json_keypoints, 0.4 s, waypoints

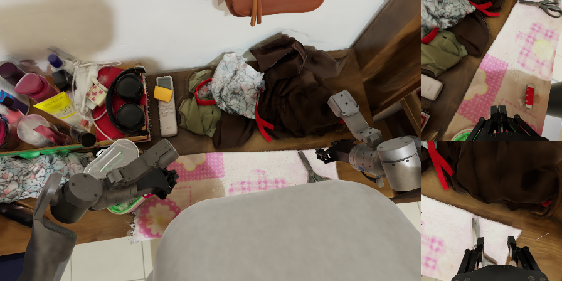R 264 -254 89, 34 12 -93, 32 -95 0, 36. L 237 126 119, 20 -60 -77, -89 -45 12, 5. Camera 118 54 896, 24 -3 -97, -12 -99 0
{"right": {"points": [223.9, -268.1, 200.8, 255.3, -227.3, 88.8, 273.5, -280.5, 88.7]}, "left": {"points": [213.1, 198.1, 211.4, 226.0, 120.4, 120.0, 248.0, 131.5, 117.0]}}

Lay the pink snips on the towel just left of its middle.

{"right": {"points": [224.0, -267.8, 200.9, 255.5, -227.2, 88.9, 273.6, -280.3, 88.8]}, "left": {"points": [221.8, 88.0, 148.2, 220.8, 10.2, 56.3, 240.2, 14.7, 54.4]}}
